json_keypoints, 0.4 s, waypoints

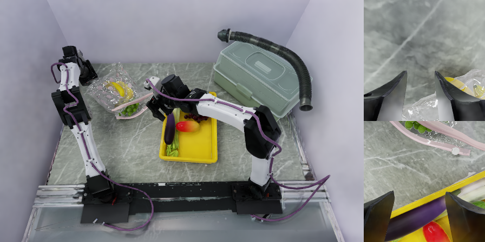R 322 97 160, 40 66 -63, 88 -48 4, 72. L 570 451 53, 55 1 -84, 40 -88 25, 40. Camera -206 22 942, 51 -2 -86, -2 -100 1
{"right": {"points": [274.2, 17.2, 236.3, 281.8, 118.9, 158.3, 361.9, 74.7, 162.3]}, "left": {"points": [504.1, 449.6, 153.6, 581.5, 424.6, 60.5, 557.5, 477.2, 45.5]}}

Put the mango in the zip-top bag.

{"right": {"points": [288.2, -13.1, 242.9, 262.7, 50.6, 134.2, 351.4, 26.1, 138.1]}, "left": {"points": [504.2, 449.6, 153.7, 581.6, 424.4, 60.5, 557.5, 477.3, 45.5]}}
